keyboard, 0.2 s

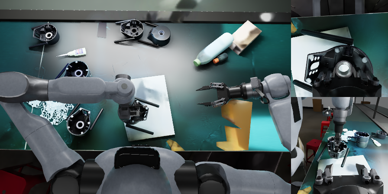R 237 882 292, -91 42 1, -3 -7 100, 60. L -64 1037 258, 5 100 -4, -100 5 1, 45. Camera 1156, 1 95 31, 100 -1 0

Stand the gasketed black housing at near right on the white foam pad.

L> d1 f4 s1 i2 e1 j2 x45
